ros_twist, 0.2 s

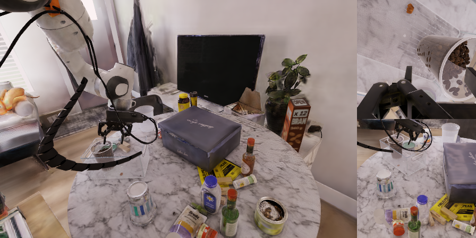R 441 246 129, -33 14 -93, -85 39 36, 70. Camera 152 -415 573, 66 58 -47, 63 -77 -7

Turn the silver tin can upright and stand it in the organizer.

twist: {linear: {x: -0.013, y: -0.111, z: 0.060}, angular: {x: -0.38, y: 0.08, z: -0.11}}
gripper: {position: 0.089}
